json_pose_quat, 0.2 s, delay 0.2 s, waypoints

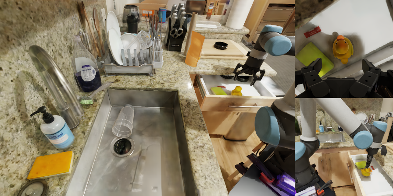R 383 -260 144, -4 9 -100, -92 -40 0, 79. Camera 127 604 638, 61 -42 -67, -55 -83 1
{"arm": {"position": [0.383, -0.260, 0.144], "rotation": [0.026, -0.835, 0.549, 0.039], "gripper": 0.079}}

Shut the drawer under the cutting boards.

{"arm": {"position": [0.302, -0.188, 0.167], "rotation": [0.003, -0.916, 0.402, -0.002], "gripper": 0.050}}
